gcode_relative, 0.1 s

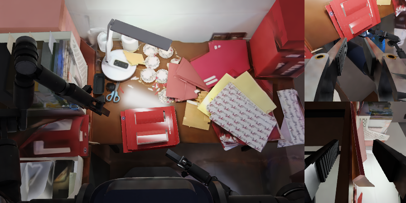R 232 -78 13, 57 82 0, 1 -1 100, 53. L 347 176 277, -13 -47 -87, -28 -83 49, 27. Camera 54 0 1205, 34 -1 -94, -2 -100 0

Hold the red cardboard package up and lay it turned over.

T1 G91 G1 X1.2 Y1.2 Z0.2 A0.0 B0.0 C0.0 S54.5
T2 G91 G1 X0.0 Y0.0 Z0.0 A0.0 B0.0 C0.0 S28.3
